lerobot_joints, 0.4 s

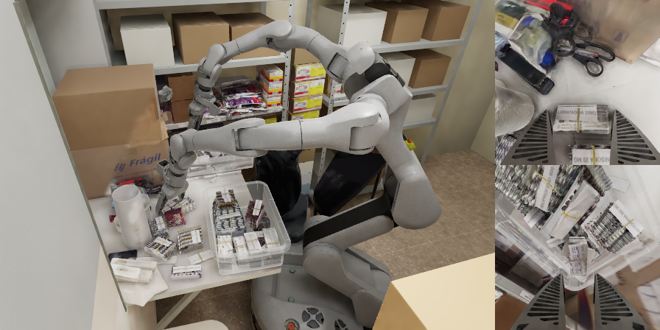R joints 65 -40 -138 -69 -21 39 39, 671 -341 176, 34 -10 -94, 28 96 0, 55. L joints -34 9 115 -44 -105 45 0, 684 25 18, 33 -21 -92, -56 -83 -1, 108. Camera 219 1010 932, 11 -82 -56, -99 -14 0
{"right_j1.pos": 65.0, "right_j2.pos": -40.1, "right_j3.pos": -138.0, "right_j4.pos": -69.1, "right_j5.pos": -20.8, "right_j6.pos": 38.9, "right_j7.pos": 39.1, "right_grip.pos": 46, "left_j1.pos": -34.4, "left_j2.pos": 8.9, "left_j3.pos": 115.5, "left_j4.pos": -44.1, "left_j5.pos": -104.5, "left_j6.pos": 44.9, "left_j7.pos": -0.5, "left_grip.pos": 90}

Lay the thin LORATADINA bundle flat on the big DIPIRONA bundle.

{"right_j1.pos": 65.0, "right_j2.pos": -40.1, "right_j3.pos": -138.0, "right_j4.pos": -69.1, "right_j5.pos": -20.8, "right_j6.pos": 38.9, "right_j7.pos": 39.1, "right_grip.pos": 46, "left_j1.pos": -34.3, "left_j2.pos": 8.7, "left_j3.pos": 115.5, "left_j4.pos": -43.5, "left_j5.pos": -104.5, "left_j6.pos": 45.0, "left_j7.pos": -1.3, "left_grip.pos": 77}
